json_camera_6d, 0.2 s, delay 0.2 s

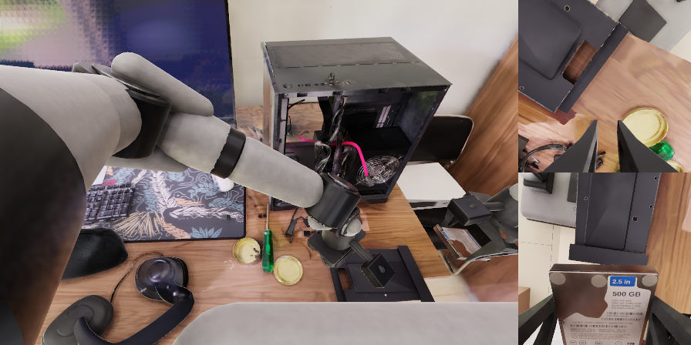R 398 138 511, -34 71 62, -17 -70 70, 69. L 152 190 554, 3 73 68, -78 44 -45, 16. Base. Camera 616, 0 -70 -71
{"right": {"position": [0.398, 0.138, 0.511], "rotation": [-0.927, -0.132, -0.351, -0.166, -0.695, 0.699], "gripper": 0.069}, "left": {"position": [0.152, 0.190, 0.554], "rotation": [0.630, 0.518, -0.579, -0.776, 0.445, -0.447], "gripper": 0.016}, "base": [0.000, 0.000, 0.000]}

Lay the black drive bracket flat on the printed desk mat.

{"right": {"position": [0.396, 0.135, 0.510], "rotation": [-0.926, -0.129, -0.355, -0.171, -0.696, 0.697], "gripper": 0.058}, "left": {"position": [0.168, 0.196, 0.561], "rotation": [0.400, 0.631, -0.664, -0.917, 0.277, -0.289], "gripper": 0.017}, "base": [0.000, 0.000, 0.000]}
